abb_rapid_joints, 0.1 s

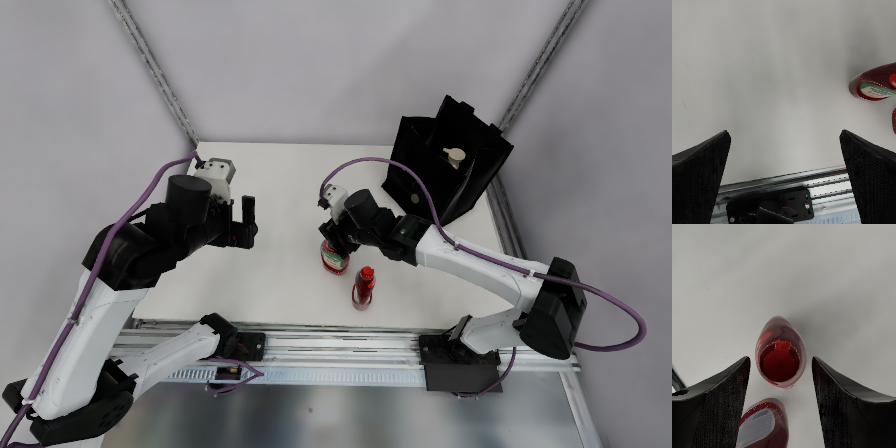R joints 53 83 64 -21 -1 0, 241 19 193, 46 62 -64, 80 -59 0, 52. L joints -31 53 80 -68 -17 -13, 199 235 323, 76 -13 -63, -18 -98 -1, 86. Camera -119 11 855, 51 1 -86, 2 -100 0
T_ROB_R: MoveAbsJ [53.3,82.8,64.5,-21.4,-0.5,0.1], vmax, fine, tool0;
T_ROB_R: g_MoveTo 52.1;
T_ROB_L: MoveAbsJ [-31.1,52.9,79.7,-68.3,-16.8,-12.9], vmax, fine, tool0;
T_ROB_L: g_MoveTo 86.4;

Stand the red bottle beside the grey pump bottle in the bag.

T_ROB_R: MoveAbsJ [53.3,83.3,64.9,-22.0,-0.5,0.1], vmax, fine, tool0;
T_ROB_R: g_MoveTo 47.6;
